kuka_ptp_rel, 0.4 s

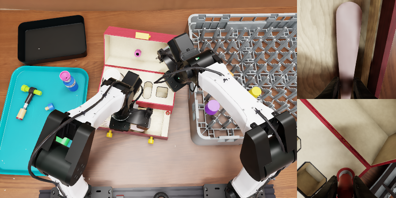R joints 26 106 84 -51 -3 -9, 377 -60 128, 28 19 -94, 58 -82 1, 15. L joints -26 106 62 -54 2 73, 244 116 29, -15 2 -99, -98 15 15, 14. Camera 32 36 907, 33 -1 -94, -2 -100 1

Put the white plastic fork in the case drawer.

R: PTP_REL {A1 0.10, A2 0.83, A3 -1.43, A4 1.68, A5 0.22, A6 0.04}
R: GRIP(0.0)
L: GRIP(9.7)
